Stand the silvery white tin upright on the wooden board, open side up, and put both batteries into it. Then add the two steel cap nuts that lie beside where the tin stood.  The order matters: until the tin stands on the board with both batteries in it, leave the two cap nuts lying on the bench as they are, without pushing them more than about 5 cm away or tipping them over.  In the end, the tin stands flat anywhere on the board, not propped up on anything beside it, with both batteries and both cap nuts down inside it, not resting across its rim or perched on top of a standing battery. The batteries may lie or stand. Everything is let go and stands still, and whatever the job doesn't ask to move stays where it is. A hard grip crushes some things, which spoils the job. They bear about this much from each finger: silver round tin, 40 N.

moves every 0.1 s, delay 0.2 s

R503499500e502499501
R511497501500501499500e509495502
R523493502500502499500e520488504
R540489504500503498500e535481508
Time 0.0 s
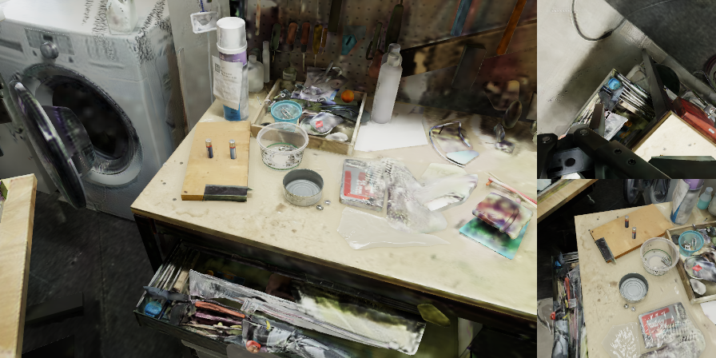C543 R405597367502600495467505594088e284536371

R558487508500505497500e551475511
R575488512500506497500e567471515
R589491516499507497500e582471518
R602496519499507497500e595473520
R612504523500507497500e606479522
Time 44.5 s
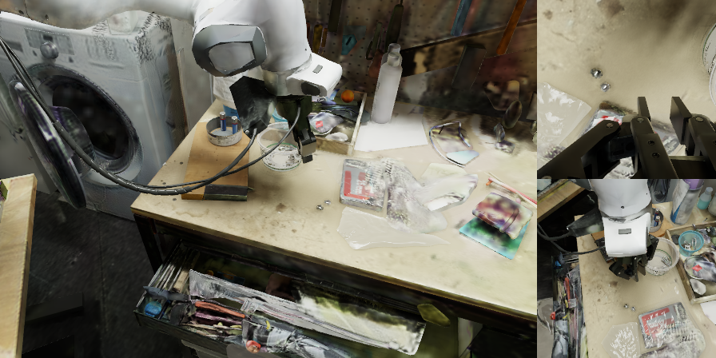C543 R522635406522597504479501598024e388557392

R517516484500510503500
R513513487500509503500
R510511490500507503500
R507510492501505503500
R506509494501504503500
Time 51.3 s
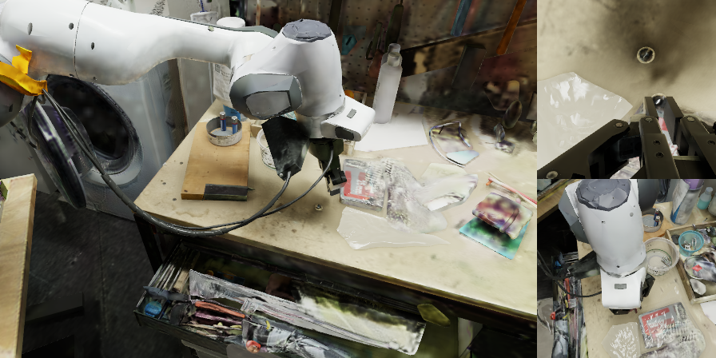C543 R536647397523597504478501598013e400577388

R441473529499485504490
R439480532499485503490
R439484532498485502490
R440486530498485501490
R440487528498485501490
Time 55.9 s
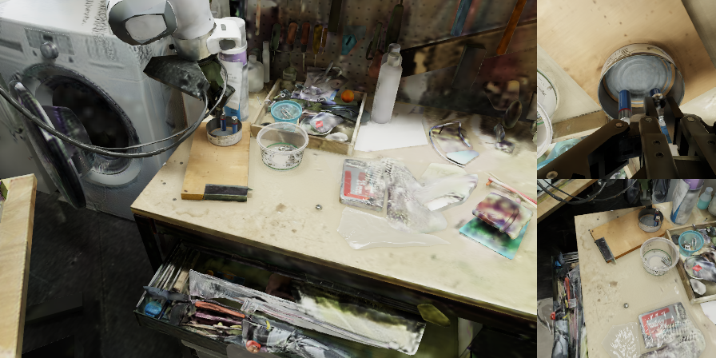C543 R472636447512598517419500558013e360534394

R502499501
hold
hold
hold
hold
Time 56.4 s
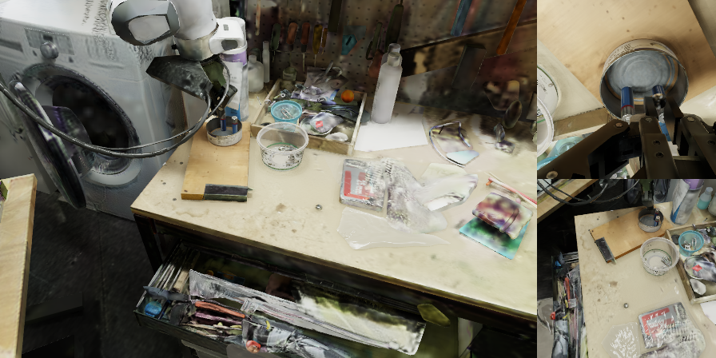C543 R474636448512598517419500558013e361535394

R498500499
R498500499
R498500499
R498500499
R498500499
R498509499
R498517498
R498525498
R499528499
R501526499
R502522500
R502516500
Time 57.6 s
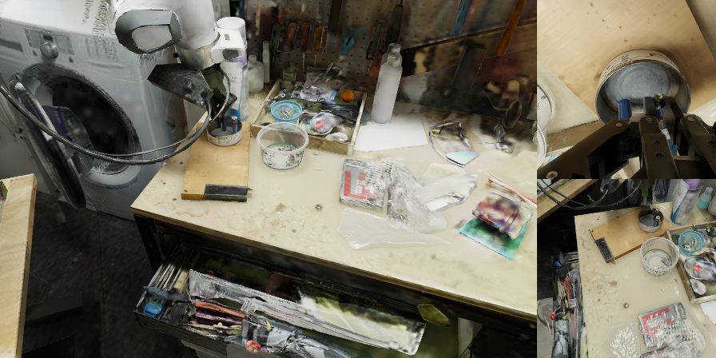C543 R473642447510598517419498558013e363536395

R502513500
R502511499500499497490
R501511499500499497490
R501511499
R501511499
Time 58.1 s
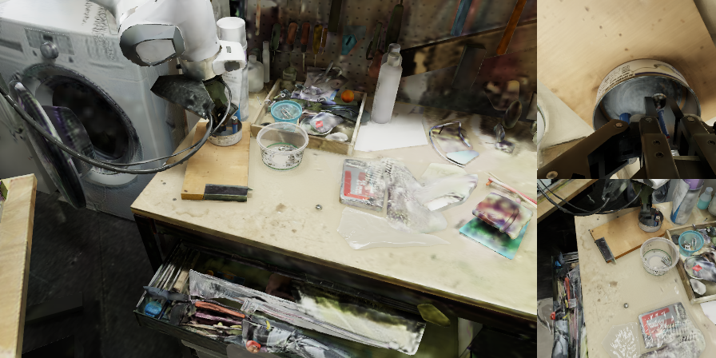C543 R473648448510598517419498559013e365537395

R501508499
R501505498
R501503498
R501502498
R501501498
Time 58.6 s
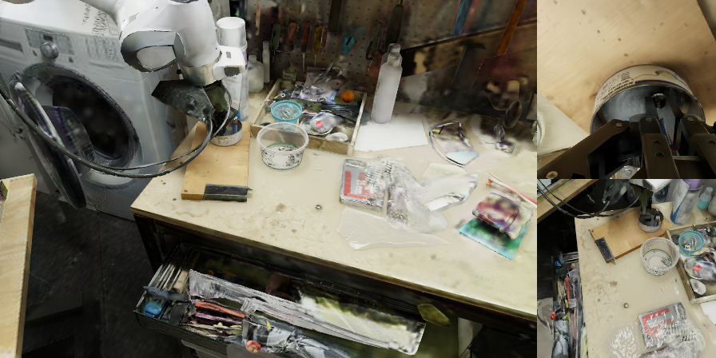C543 R473650448510598517419498559013e366538396

R501501498
R500501498
hold
hold
hold
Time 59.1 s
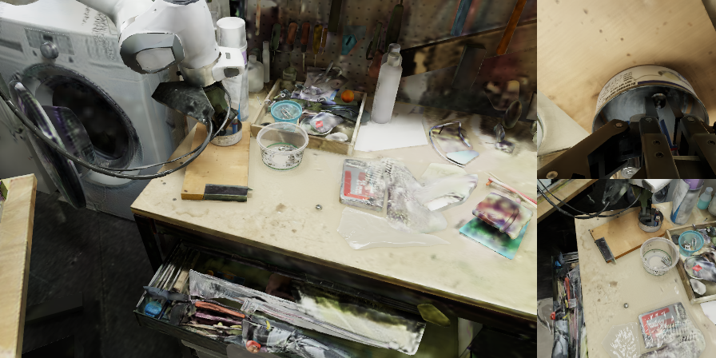C543 R473651448512598517419500559013e366538396

R499498499
R499498499
R499498499
R499498499500500500514
R499498499500500500508
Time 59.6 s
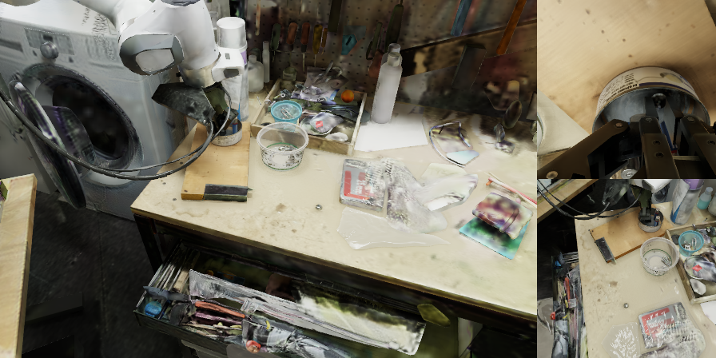C543 R473651448512598517418500558013e366538396

R499498499500500500508
hold
R499488500
R500477500
R502457497
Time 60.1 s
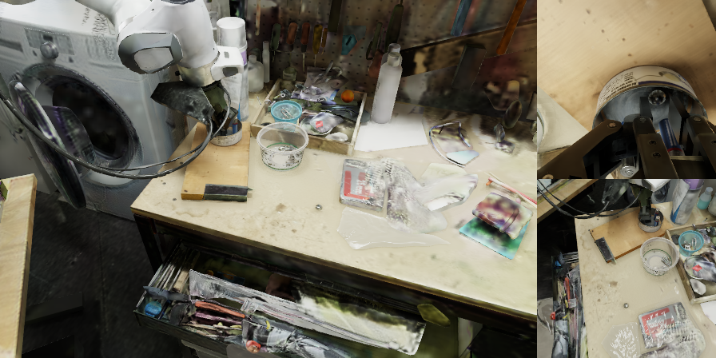C543 R473650447513598517418501558021e365537395

R503441494
R514449484499505502500
R524465474500510502500
R530484469500514503500
R535499466500518504500
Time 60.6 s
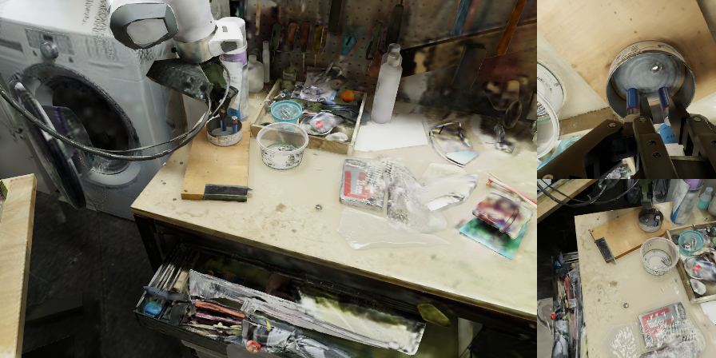C543 R475635446515597517419502558021e361535394

R538506467500520504500
R539508471500520504500
R540508472500520504500
R542508472500521504500
R541507473500521503500
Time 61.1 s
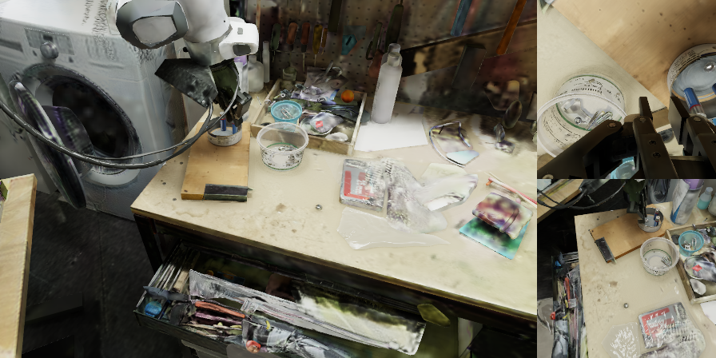C543 R486632432518597514431502573021e363536392

R542507471500521503500
R542507471500521503500
R541507472500521503500
R542508471500521503500
R543508470500522503500
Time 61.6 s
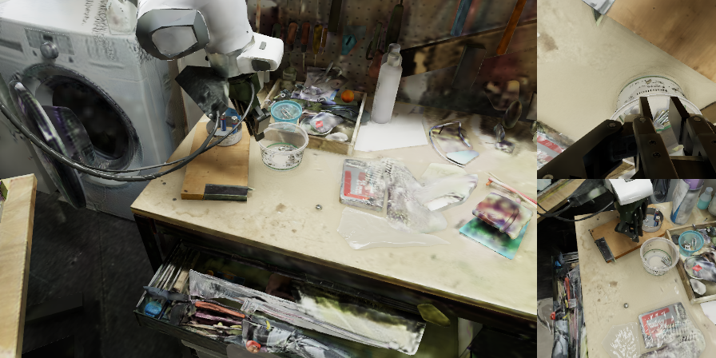C543 R498632420521597510450502586021e370540391

R542509471500521503500
R542510470500521503500
R543511470500521503500
R542512471500520503500
R540517474500518503500
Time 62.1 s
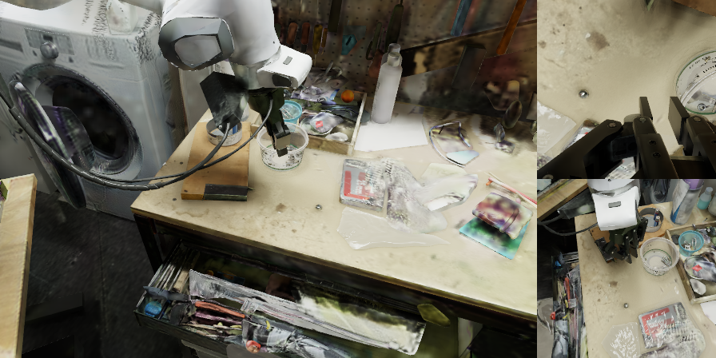C543 R510632407522597505471501596021e378546390

R536520478500515503500
R531523482500512503500
R527522486501510503500
R522519490501508503500
R518518494501506502500
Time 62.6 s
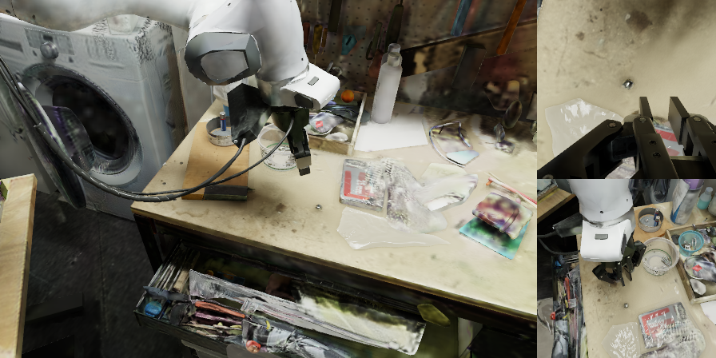C543 R521636397522597501488501599021e387555389

R514516497501505502500
R511516499501504502500
R510516499501503503500
R509516499501503503500
R509517499501503503500
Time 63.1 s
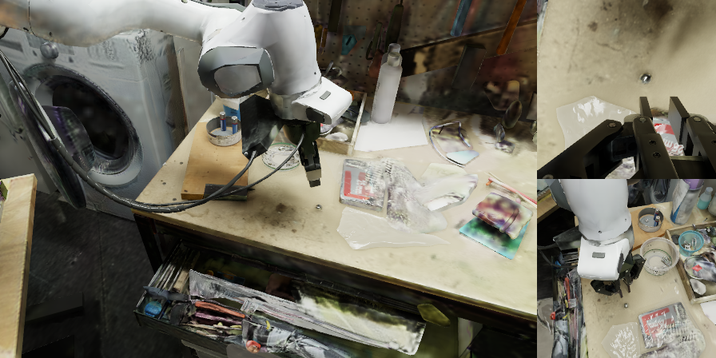C543 R525639393523597500492502600021e391560388

R508516500501503503500
R506514501501503503500
R505511502501502502500
R503509503501502502500
R503509503502502502500
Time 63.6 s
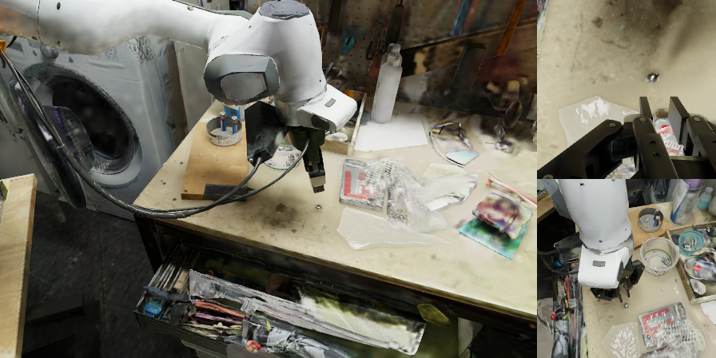C543 R527642392522598500492502600021e393563388

R503509503502502502500
R503508503502502502500
R503505504
R502502504
R501499503
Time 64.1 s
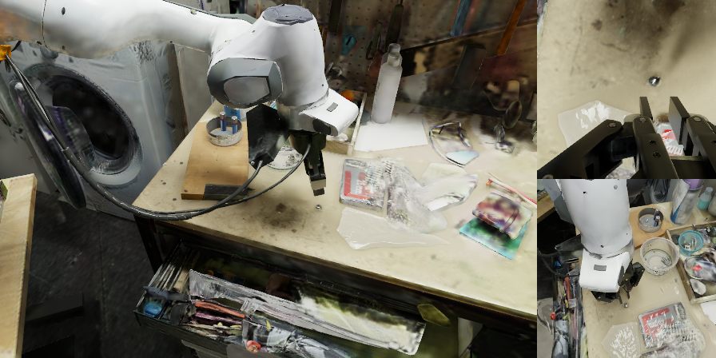C543 R527644392521598500493502600021e394565388

R500498502
R499498501
R499499501
hold
hold
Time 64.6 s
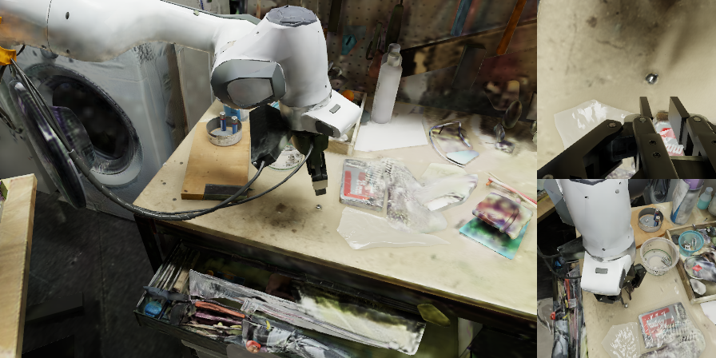C543 R528644393520598501494500600021e395566388

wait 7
R499508500499500500509
R500516501499500500509
R502522501499500500506
R505524502
R507523501
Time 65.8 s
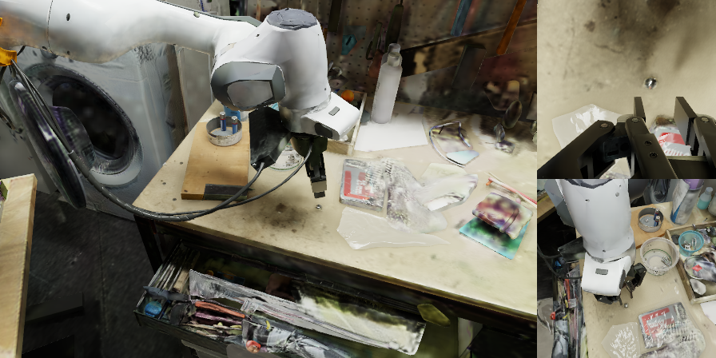C543 R527646393519598501494500600030e395567388

R509519501
R510514501499500497500
R510511501500500497500
R510509502500500497500
R511509502500500497500
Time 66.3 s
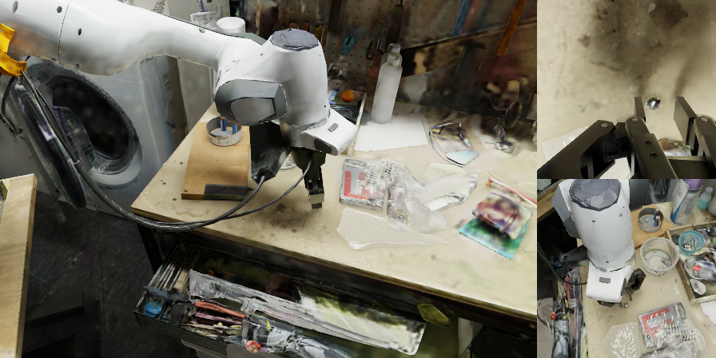C543 R527653393517598501494500600030e397570388

R512510501500500496500
R512508501500500496500
R512505501500500496500
R510503501500500497500
R510501501500500497500
